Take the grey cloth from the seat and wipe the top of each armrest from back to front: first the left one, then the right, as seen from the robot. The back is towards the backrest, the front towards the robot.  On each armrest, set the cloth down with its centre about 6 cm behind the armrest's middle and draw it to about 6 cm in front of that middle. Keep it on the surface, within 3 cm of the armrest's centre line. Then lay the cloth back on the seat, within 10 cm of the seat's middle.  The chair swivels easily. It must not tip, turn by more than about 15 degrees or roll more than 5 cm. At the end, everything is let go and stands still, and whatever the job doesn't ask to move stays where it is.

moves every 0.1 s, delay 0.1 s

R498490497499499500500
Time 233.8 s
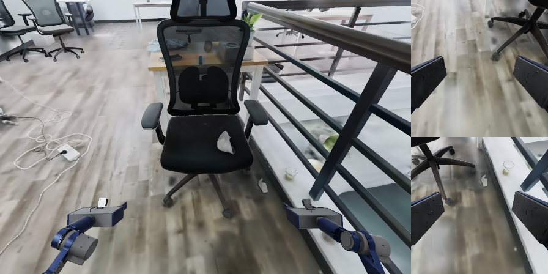C539 R593687371499567574600500501087e598635242 L401687373499568573600499502087e397635244 E500539

R493479495498498501500
R491467493497497500500
R490458490496497500500
R490453489496496500500
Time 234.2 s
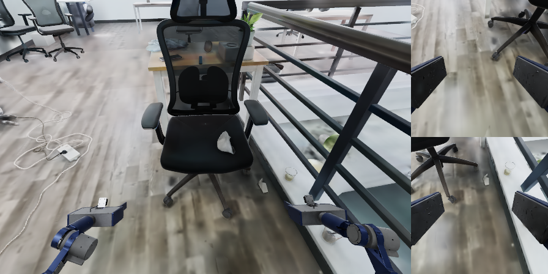C539 R591675368497571570600500504087e599635244 L401687373499568573600499502087e397635244 E500539

R489451488495496500500
R489450488495496500500
R489450488496496500500
R489450489496496500500
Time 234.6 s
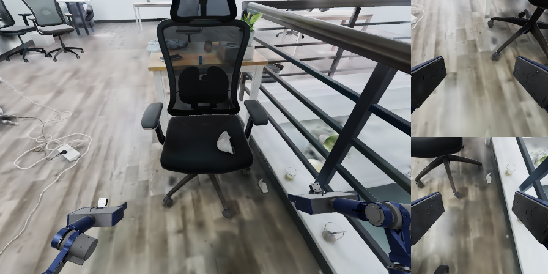C539 R588654363494576564599499510087e602633255 L401687373499568573600499502087e397635244 E500539

R488450488495495500500
R489451491496496500500
R490454490496496500500
R492464492497496500500
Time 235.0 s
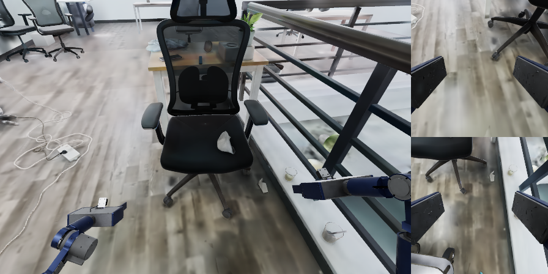C539 R584633358491581558599500517087e605628272 L401687373499568573600499502087e397635244 E500539

R493472494498497500500
R495486496
R496496499
R497500499
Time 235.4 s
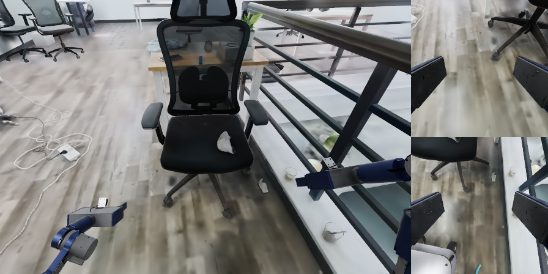C539 R583626357490582556598499519087e605624282 L401687373499568573600499502087e397635244 E500539

R497500499
R497500499
R497500499
R498500499
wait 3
B504502501
B508505501
B513507501
B515510501
B517510501
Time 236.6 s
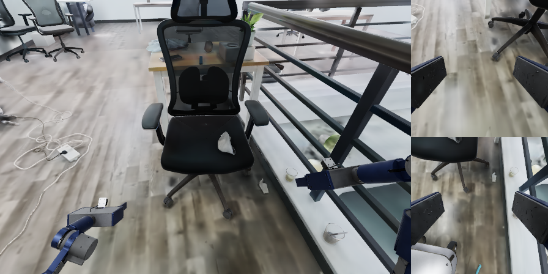C539 R582626358490582557598500519087e604624283 L400687374499568573600499502087e396635245 E500539

B517511500
B517510500
B516510501
B516510501
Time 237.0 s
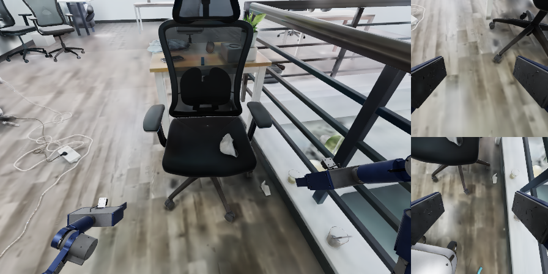C539 R586627352489582557598500519087e608626277 L404688368499568573600499502087e400637239 E500539

B516510500
B516510501
B517510501
B517510500
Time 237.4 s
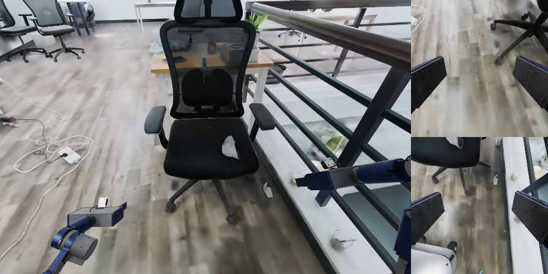C539 R586631349489582556598500519087e608629274 L404691364499568573600499503087e401640236 E500539

B517511501
B516511501
B516511501
B516510501
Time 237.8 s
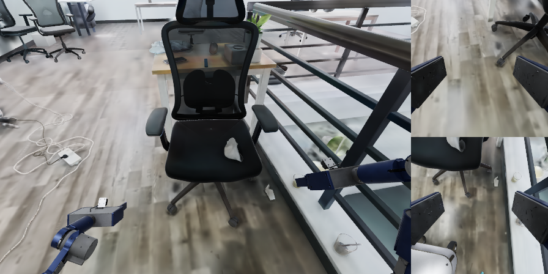C539 R584629351489582557598500519087e606627277 L402690367499568573600499503087e399639238 E500539

B516510500
B517510500
B517510501
B517510501
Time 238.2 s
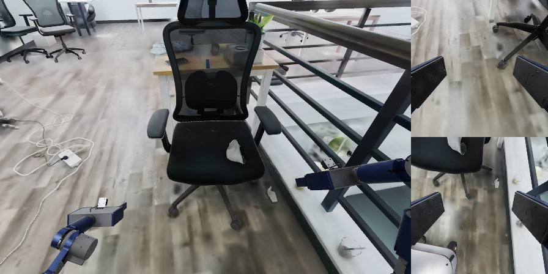C539 R585629350490582557598500518087e607627275 L403689367499568573600499502087e399638238 E500539

B516510501
B516510501
B516510500
B516510500
